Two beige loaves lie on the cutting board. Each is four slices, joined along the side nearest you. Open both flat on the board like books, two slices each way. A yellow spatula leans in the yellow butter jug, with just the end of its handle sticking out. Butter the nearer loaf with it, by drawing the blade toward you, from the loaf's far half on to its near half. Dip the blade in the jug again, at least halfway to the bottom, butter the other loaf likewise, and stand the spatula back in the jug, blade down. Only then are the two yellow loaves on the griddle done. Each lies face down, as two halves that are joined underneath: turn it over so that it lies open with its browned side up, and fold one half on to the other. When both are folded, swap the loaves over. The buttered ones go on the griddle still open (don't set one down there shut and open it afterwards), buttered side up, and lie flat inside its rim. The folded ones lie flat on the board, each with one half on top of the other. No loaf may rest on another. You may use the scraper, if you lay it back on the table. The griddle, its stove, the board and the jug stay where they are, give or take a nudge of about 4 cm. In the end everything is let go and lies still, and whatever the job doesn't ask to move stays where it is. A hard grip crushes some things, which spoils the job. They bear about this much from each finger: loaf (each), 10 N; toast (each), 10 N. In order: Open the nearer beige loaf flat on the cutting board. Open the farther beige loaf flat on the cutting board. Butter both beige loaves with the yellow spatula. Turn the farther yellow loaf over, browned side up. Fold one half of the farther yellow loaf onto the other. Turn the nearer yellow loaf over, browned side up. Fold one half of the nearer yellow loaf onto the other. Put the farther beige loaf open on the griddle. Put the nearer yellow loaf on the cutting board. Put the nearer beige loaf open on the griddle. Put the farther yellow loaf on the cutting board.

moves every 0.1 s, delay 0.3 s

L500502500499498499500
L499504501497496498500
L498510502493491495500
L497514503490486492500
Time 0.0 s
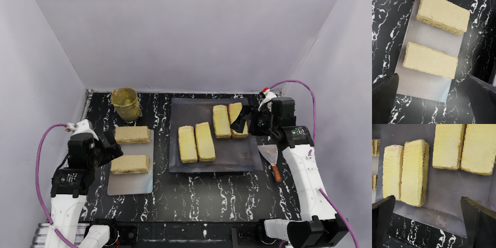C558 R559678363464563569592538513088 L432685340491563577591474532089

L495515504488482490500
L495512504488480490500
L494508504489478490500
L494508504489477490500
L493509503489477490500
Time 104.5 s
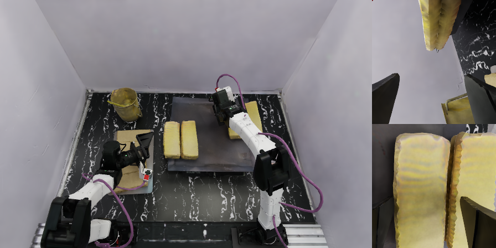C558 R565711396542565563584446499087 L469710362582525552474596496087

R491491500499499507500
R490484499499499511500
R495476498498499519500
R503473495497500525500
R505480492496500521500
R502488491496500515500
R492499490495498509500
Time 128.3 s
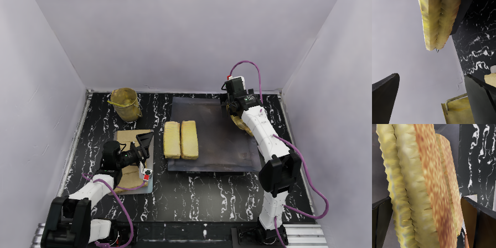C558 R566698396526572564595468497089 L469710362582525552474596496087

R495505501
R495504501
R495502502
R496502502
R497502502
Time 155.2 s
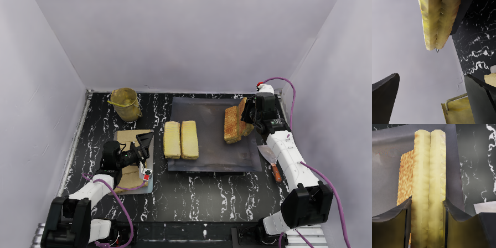C558 R571691387509558581599503487034 L469710362582525552474596496087

R502537487483508468500
R502537487483508469500
R500536488485507475500
R496531489488504482500
R496515493494503490527
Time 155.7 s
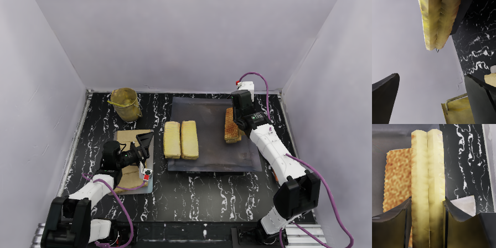C558 R570692387536556575592464483034 L469710362582525552474596496087

R500499497500503495526
R502498499501503497520
R503497500502504498500
R503497500502504498500
R503497500502504498500
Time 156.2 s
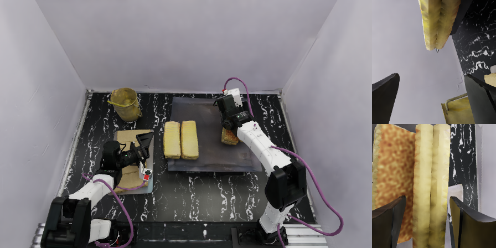C558 R567701385543560567586451489060 L469710362582525552474596496087

R502497500502503498500
R498499501503503502506
R494499502503502505506
R483501506503502512519
R474503509504501518516
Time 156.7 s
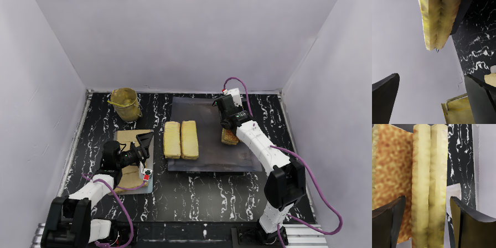C558 R568700385546559567585449487062 L469710362582525552474596496087

R467504510504500524518
R464506507503498528508
R466505505503498530505
R467504505503498532500
R468497504504498531500
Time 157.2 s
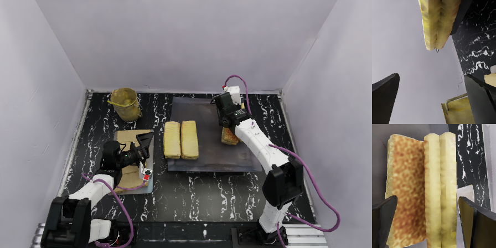C558 R562700387538561569591464481087 L469710362582525552474596496087

R469487503504498529500
R476465499504497522500
R482443496504496515500
R497442484504491509500
R510456470502485503500
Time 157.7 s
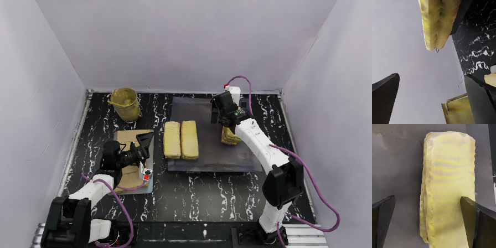C558 R552701388520569570598490481088 L469710362582525552474596496087

R516481464498484499500
R522488462498481496500
R523489464499479495500
R520493468499479496500
R519488468501478496500
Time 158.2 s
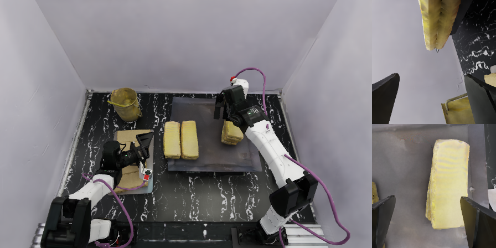C558 R552684382510565575599497489088 L469710362582525552474596496087

R519485468502476496500
R516490470501477496500
R517490468501476495500
R515492468501476495500
R514496468500477495500
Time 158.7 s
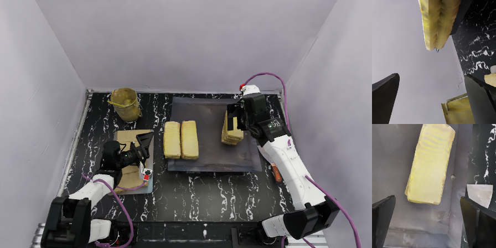C558 R563679369499565576599489510088 L469710362582525552474596496087

R508499476499481497500
R505500479499483498500
R503503482498484498500
R504504482498485499500
R504502482499487499500
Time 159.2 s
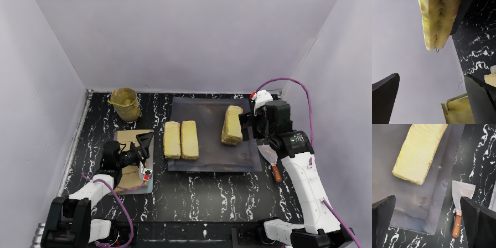C558 R569674361491563577595483526088 L469710362582525552474596496087

R502502484500488500500
R500502486500488500500
R500503487499489500500
R500503488499490500500
R500503488499490501500
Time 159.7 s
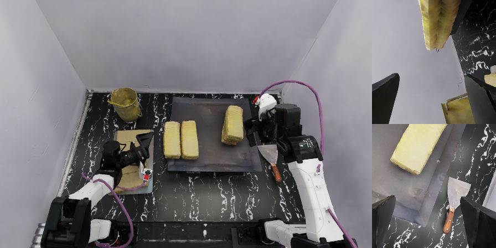C558 R572673356485564575591480536088 L469710362582525552474596496087

R499502490500491501500
R498501493501492502500
R496501495501493502500
R495502496501494503500
R495503496500495503500
